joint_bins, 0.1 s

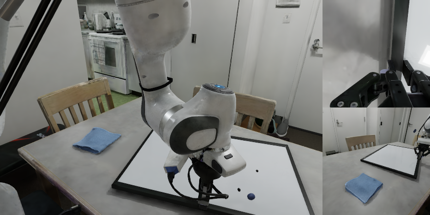R joints -29 19 5 -145 0 165 44, 419 -178 36, 1 2 -100, 93 36 2, 19. Camera -14 -364 537, 72 56 -41, 62 -79 0

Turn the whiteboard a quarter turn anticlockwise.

127 130 129 128 129 130 126 0
